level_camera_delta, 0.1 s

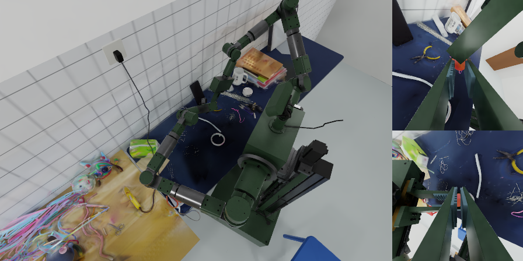R 99 934 787, -36 87 -35, 62 50 60, 5. L 100 947 765, 62 50 61, 75 -61 -26, 15. Camera 1162, 0 85 53, 100 0 0

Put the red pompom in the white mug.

R500500500500500500495 L500500500500500500522
